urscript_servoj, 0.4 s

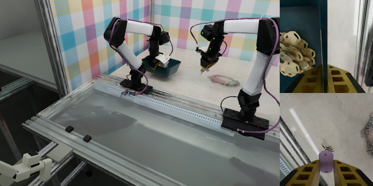R joints 57 86 73 -65 -1 -7, 169 -50 154, 10 18 -98, 89 -45 0, 20. L joints -23 55 39 -68 -2 75, 139 254 90, 11 0 -99, -98 14 -11, 2. Camera -907 -241 661, 72 42 -55, 50 -87 0
servoj([0.9864, 1.5057, 1.2819, -1.1375, -0.0172, -0.1184]) # right
rq_move(202) # right
servoj([-0.4091, 0.9541, 0.6765, -1.1782, -0.0415, 1.3012]) # left
rq_move(249) # left

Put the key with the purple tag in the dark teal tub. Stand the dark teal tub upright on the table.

servoj([0.9864, 1.5057, 1.2780, -1.1375, -0.0172, -0.1184]) # right
rq_move(255) # right
servoj([-0.6161, 1.0699, 0.5879, -0.8580, -0.0641, 1.3133]) # left
rq_move(255) # left
